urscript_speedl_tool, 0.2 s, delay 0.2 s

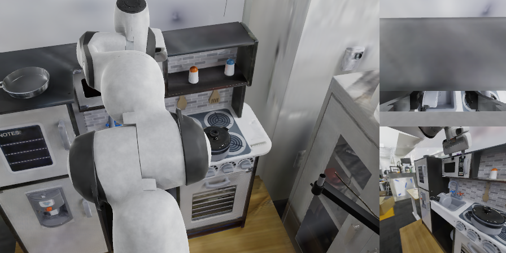R -163 644 930, -12 91 40, 96 1 27, 67. Camera 991, 1 69 72, 100 -2 0

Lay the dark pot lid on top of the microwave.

speedl(in_tool([-0.111, 0.062, -0.001, -0.01, 0.01, 0.04]), a=5)
rq_move(41)
